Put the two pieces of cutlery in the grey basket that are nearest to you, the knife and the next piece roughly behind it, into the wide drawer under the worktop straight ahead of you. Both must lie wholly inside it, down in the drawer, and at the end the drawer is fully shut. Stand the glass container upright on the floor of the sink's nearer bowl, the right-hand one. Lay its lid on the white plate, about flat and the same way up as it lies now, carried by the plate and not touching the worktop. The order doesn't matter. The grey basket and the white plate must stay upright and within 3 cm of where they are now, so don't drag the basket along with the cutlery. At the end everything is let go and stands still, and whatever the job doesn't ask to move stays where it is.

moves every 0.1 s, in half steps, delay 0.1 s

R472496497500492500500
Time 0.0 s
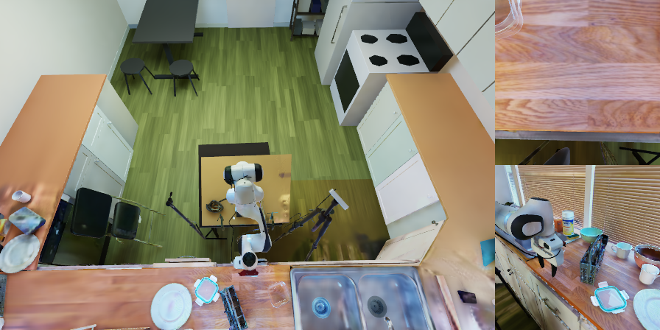C562 R510908287503600502400503498080e500791393

R442492493500482500500
R415488489499474501500
R397484488499470501500
R392482487499470501500
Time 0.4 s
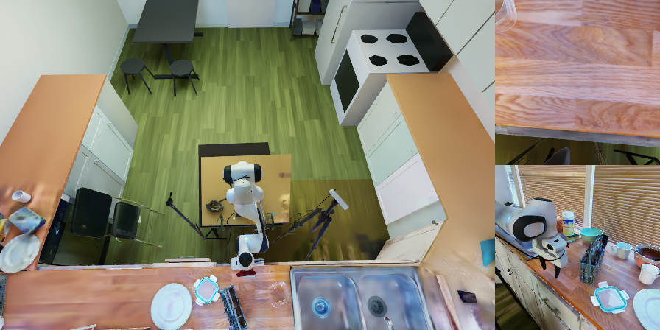C562 R506907287503600502400503492080e499791393

R394480488500468500500
R397482488501468501500
R400482488501466501500
R399486485501466501500
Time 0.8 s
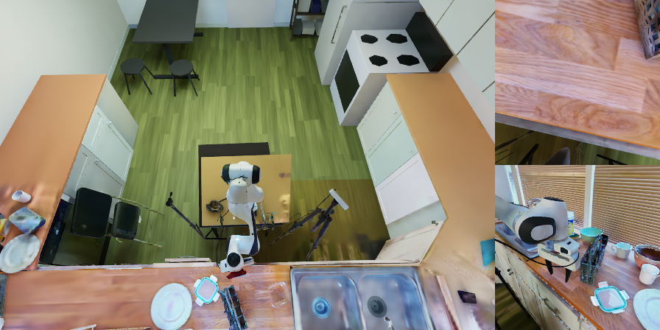C562 R489905285503600501403503477080e497791393

R398490484501466501500
R397494479503466503500
R395498478503466503500
R397502474503466503500
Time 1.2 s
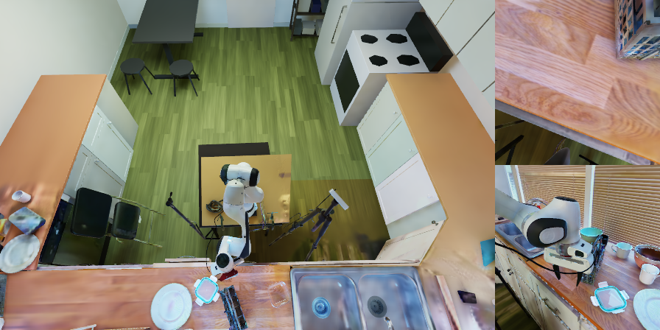C562 R475904283502600500408502462080e495791390

R398504472503466503500
R399508468503466503500
R399512465501466501500
R401516461501466501500
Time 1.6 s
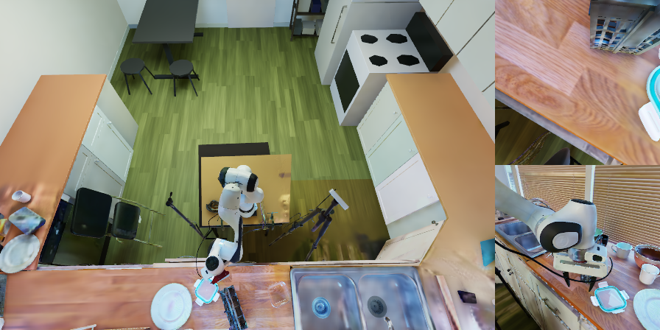C562 R462904280501600500414501449080e494792385

R402518457501468499500
R405522451499468499500
R408526448499468499500
R408528445499468499500
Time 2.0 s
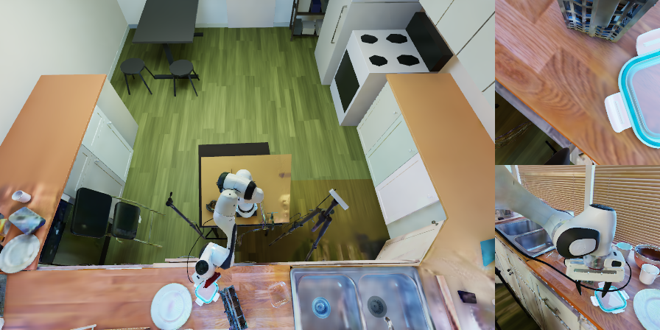C562 R447907275500600501424501435080e492794375

R408530443499470499500
R430522454497478500500
R436520457497480500500
R442516459497480500500
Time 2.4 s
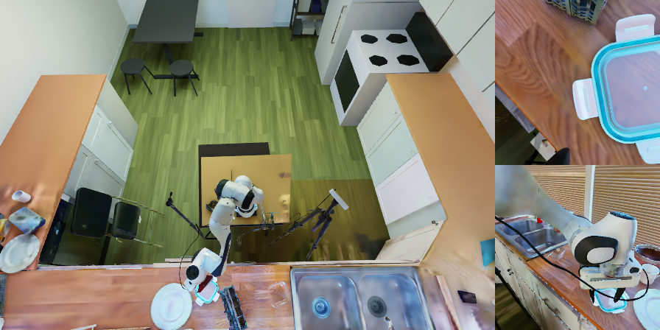C562 R436911270500600501433501426080e489797364

R443514461496480499500
R455510469496486499500
R459510473497488497500
R464508476497488497500
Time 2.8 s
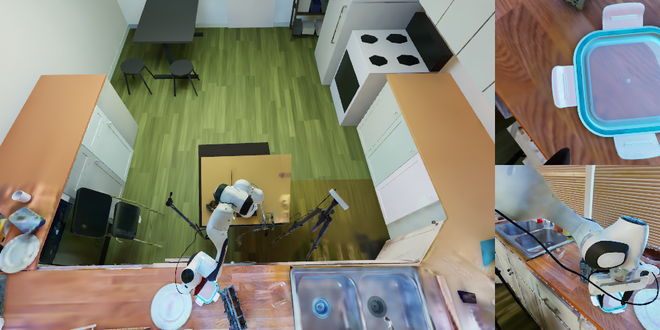C562 R429913266499600501439500420080e487800358

R467506476497488497500
R472504478499490499500
R474504480499492499500
R479504482497492497500
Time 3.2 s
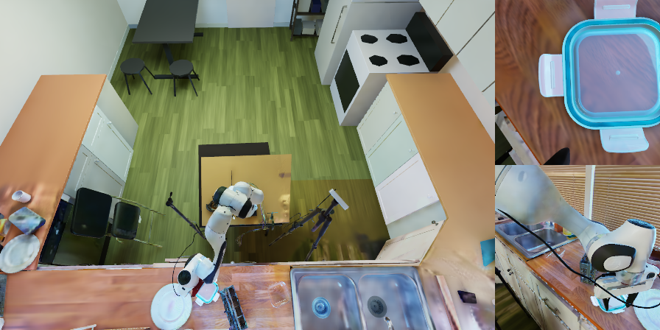C562 R425914264499600501443500418080e486802355

R480504483497492497500
R479502485499492496500
R484500487499494496500
R490500487499496496500
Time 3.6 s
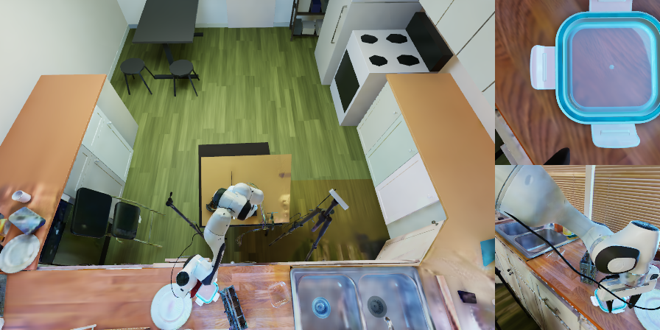C562 R422915263498600500446499416080e485803353

R496498490
R500498492
R501496493
R500496494
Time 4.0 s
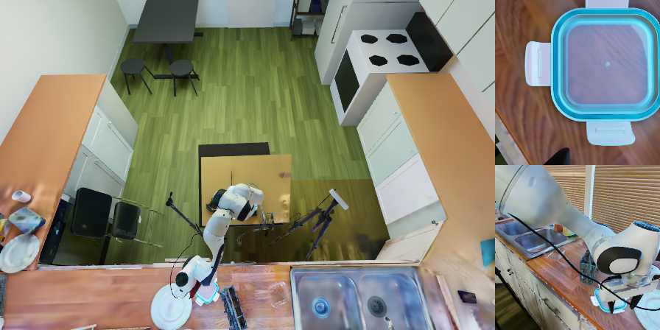C562 R421916262498600500446499416080e485804352

R499496496
hold
hold
hold
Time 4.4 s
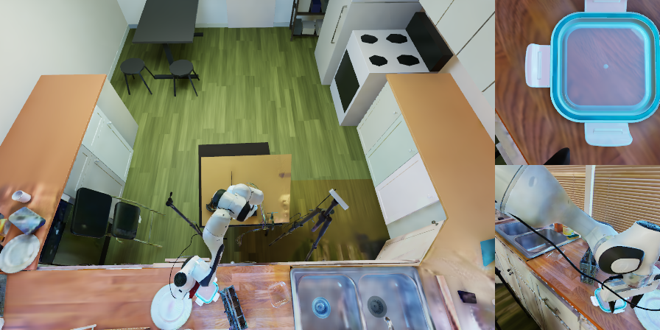C562 R421915262500600500447500415080e484804352

hold
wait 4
R503518500500500500492
R506532500500500500492
R508544500499500501495
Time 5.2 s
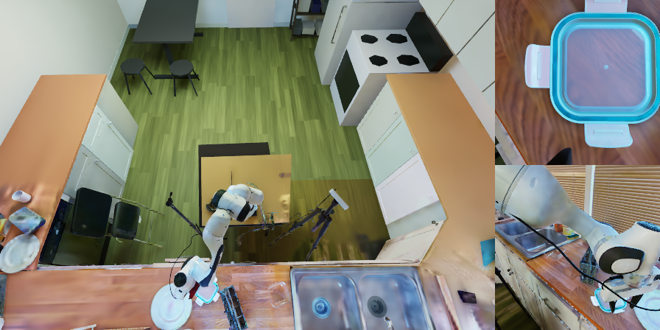C562 R421916261501600500447500415075e484804351

R506538500
R501536499
R500530500
R500528500
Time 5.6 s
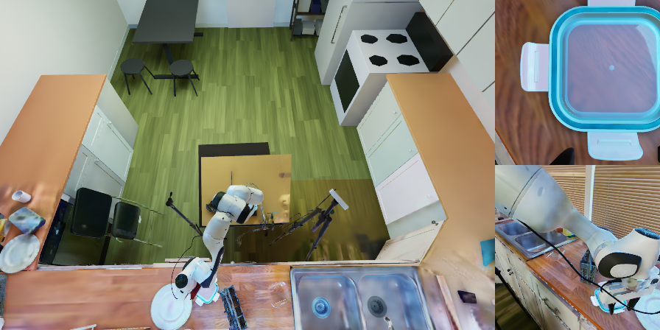C562 R422921261501600501447502415072e484806349

R499526501
R500526503
R500522503
R500520503
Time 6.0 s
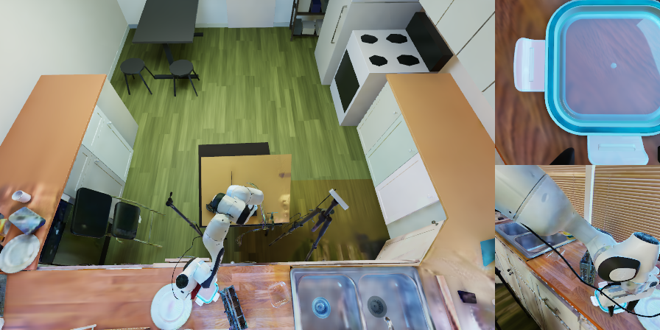C562 R422924261501600501447502415072e484807348

R501518501
R501514501
R501510501
R500506503496500501460
